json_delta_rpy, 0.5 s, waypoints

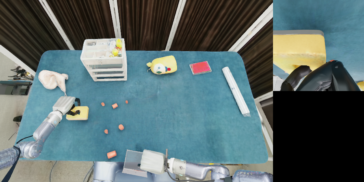R 157 -64 83, -55 18 -82, 19 98 9, 2, tips -19 101 98, -42 111 127, -38 81 81, -50 80 68, -57 81 48. L 430 315 56, -3 -57 -82, 100 -1 -3, 13, tips 12 95 109, 35 112 138, 32 78 86, 43 79 71, 57 78 60. Camera 240 -15 858, 36 1 -93, 3 -100 0

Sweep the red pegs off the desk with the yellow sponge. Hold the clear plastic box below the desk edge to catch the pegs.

{"right": {"position": {"x": -55.3, "y": 55.9, "z": -4.7}, "rotation": {"roll": 0.4, "pitch": 2.4, "yaw": 7.9}, "grip": 0.00, "thumb": {"thumb_x": -0.1, "thumb_y": 0.0, "thumb_z": 0.1}}, "left": {"position": {"x": 46.5, "y": -35.3, "z": 0.3}, "rotation": {"roll": -0.2, "pitch": 0.0, "yaw": 1.2}, "grip": 0.00, "thumb": {"thumb_x": 0.0, "thumb_y": 0.0, "thumb_z": 0.1}, "index": {"index_x": 0.0, "index_y": 0.1, "index_z": 0.0}}}
